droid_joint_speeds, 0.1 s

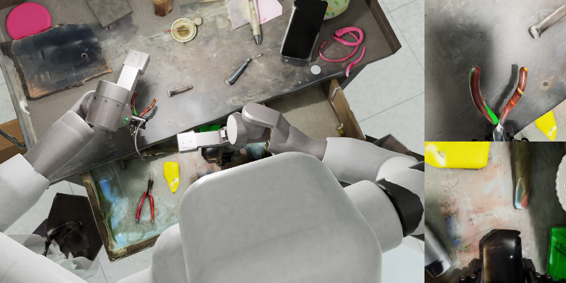R joints 5 27 -49 -103 -32 58 54, 258 -54 -73, 6 24 -97, 96 -28 -1, 48. L joints -64 41 86 -103 -123 62 55, 382 123 58, 11 -9 -99, -63 -78 0, 13. Camera 65 40 1050, 20 -8 -98, -37 -93 0

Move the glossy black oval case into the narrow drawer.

[0.09, 0.10, -0.03, -0.27, -0.02, 0.20, 0.17, 0.61, 0.00, 0.00, 0.00, 0.00, 0.00, 0.00, 0.00, 1.00]
